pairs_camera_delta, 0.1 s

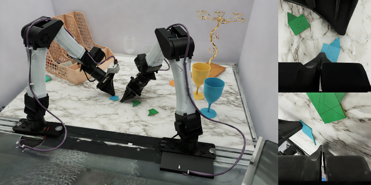R -77 33 1154, -62 58 53, 74 65 15, 0. L -130 1 1185, 77 60 22, -18 54 -82, 0. Camera 687, 0 -83 -56

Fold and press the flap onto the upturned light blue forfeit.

R: position x=-6 y=+2 z=+11 rotation rx=+1.0 ry=+0.5 rz=-2.6 | L: position x=-4 y=+4 z=+2 rotation rx=-0.9 ry=-1.0 rz=-0.1
